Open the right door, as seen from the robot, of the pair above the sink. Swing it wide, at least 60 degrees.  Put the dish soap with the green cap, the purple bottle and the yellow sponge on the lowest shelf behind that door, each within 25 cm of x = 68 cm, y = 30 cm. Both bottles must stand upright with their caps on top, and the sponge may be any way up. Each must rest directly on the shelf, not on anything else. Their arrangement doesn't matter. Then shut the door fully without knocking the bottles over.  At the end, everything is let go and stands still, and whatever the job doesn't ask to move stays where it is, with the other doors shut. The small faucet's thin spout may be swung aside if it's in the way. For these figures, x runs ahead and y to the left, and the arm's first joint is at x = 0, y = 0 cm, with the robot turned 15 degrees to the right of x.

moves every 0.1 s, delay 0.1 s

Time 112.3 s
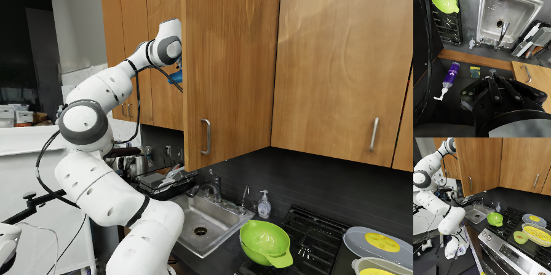C512 R495500488538581544417510554010e420524384

R440447394494501495500e488495442
R460462413495502497500e494495456
R458458392497502498500e496495444
R462461371498503499500e501495434
R477473397497504500500e504495450
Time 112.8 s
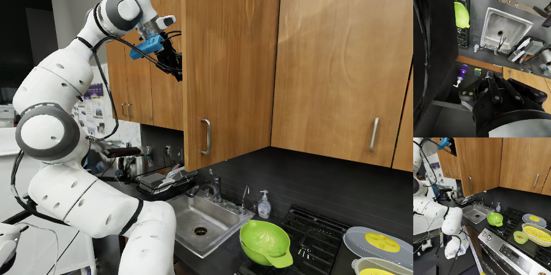C512 R472479448544579542417518553010e414524361

R479476382499504503500e509496442
R488483374499505505500e515496440
R497490363499506508500e520497438
R503496370500505509500e524497439
R509502394501504509500e525498449
